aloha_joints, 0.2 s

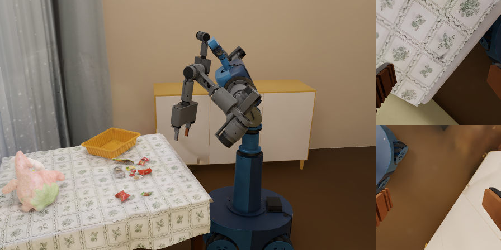R joints 74 -2 -113 107 126 -11, 305 -487 246, 11 1 -99, 60 -80 6, 68. L joints -67 4 -115 -108 116 0, 388 500 213, 13 -3 -99, -56 -83 -5, 68. Base. Head 0 38. Camera 307 2015 818, 3 -94 -34, -100 -3 0
[-1.177, 0.074, -2.015, -1.890, 2.028, -0.001, 1.00, 1.287, -0.039, -1.971, 1.861, 2.191, -0.188, 1.00, 0.000, 0.000, 0.000, 0.000, 0.669]

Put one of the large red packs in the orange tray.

[-1.177, 0.074, -2.015, -1.890, 2.028, -0.001, 1.00, 1.287, -0.039, -1.971, 1.861, 2.191, -0.188, 1.00, 0.010, 0.000, -0.015, 0.000, 0.670]
